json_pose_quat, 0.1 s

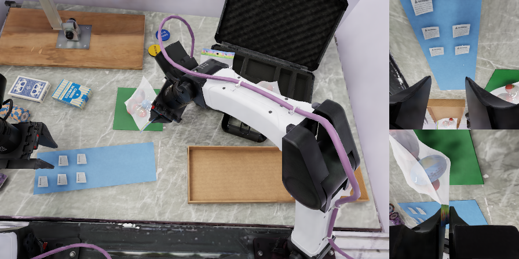R 330 50 72, 23 40 -89, -36 -82 -45, 4. L 205 282 104, -1 -7 -100, 100 1 -1, 46. Camera 13 4 707, 41 -9 -91, 0 -100 9
{"right": {"position": [0.330, 0.050, 0.072], "rotation": [0.223, -0.950, 0.205, -0.071], "gripper": 0.004}, "left": {"position": [0.205, 0.282, 0.104], "rotation": [0.022, 0.701, 0.712, -0.027], "gripper": 0.046}}

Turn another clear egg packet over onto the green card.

{"right": {"position": [0.342, 0.056, 0.076], "rotation": [0.241, -0.946, 0.204, -0.077], "gripper": 0.000}, "left": {"rotation": [0.022, 0.701, 0.712, -0.028], "gripper": 0.047}}
